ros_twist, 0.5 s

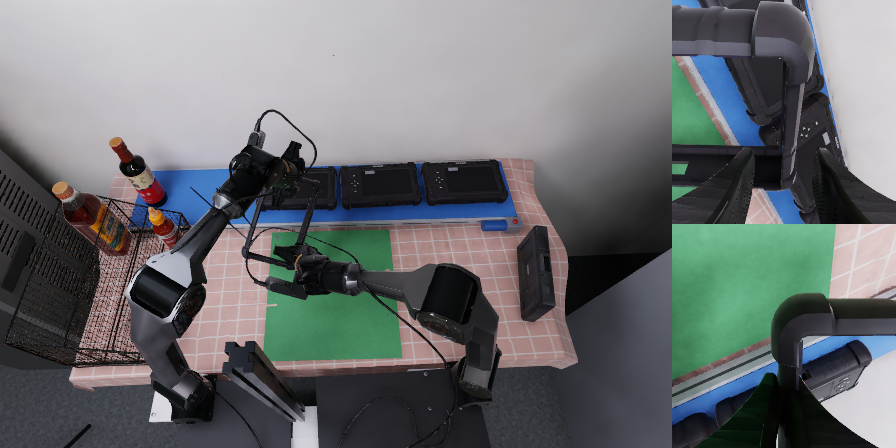R 297 63 111, 63 21 -75, 15 91 39, 5. L 415 59 249, 50 -21 -84, 76 -36 54, 32. Camera -140 -20 965, 51 -1 -86, -5 -100 -2

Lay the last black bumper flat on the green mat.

right_twist: {linear: {x: -0.034, y: -0.013, z: -0.032}, angular: {x: 0.04, y: 0.26, z: -0.26}}
right_gripper: {position: 0.000}
left_twist: {linear: {x: -0.015, y: 0.098, z: 0.063}, angular: {x: 0.28, y: -0.10, z: 0.02}}
left_gripper: {position: 0.065}
